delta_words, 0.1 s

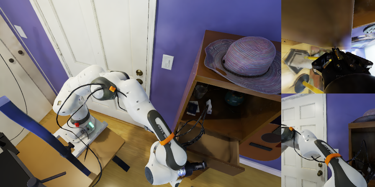R 335 854 220, 88 42 23, 46 -87 -18, 15. Camera 404, 0 76 65, 100 0 0

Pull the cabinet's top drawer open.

R left 19 up 1 near 50 tipleft 1 close 15
